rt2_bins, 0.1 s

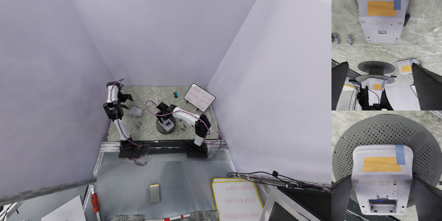R 234 1 120, 27 27 -93, 68 -74 -2, 87. L 377 354 145, -8 -20 -98, 96 -28 -2, 96. Camera -160 12 972, 50 -3 -87, 1 -100 3

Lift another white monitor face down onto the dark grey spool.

0 128 128 128 128 128 128 133 128 128 128 128 128 128 0
